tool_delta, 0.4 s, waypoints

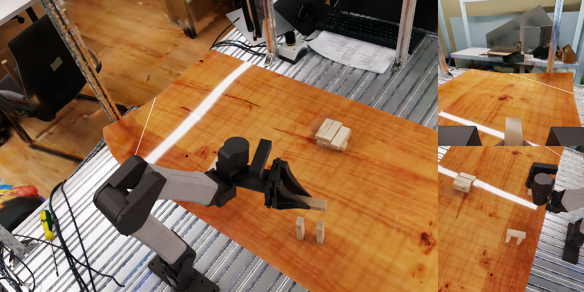R 35 871 560, 93 11 -35, -35 0 -94, 21. Camera 1002, -15 74 65, 98 19 0

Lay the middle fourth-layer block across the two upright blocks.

R485521499501498498493
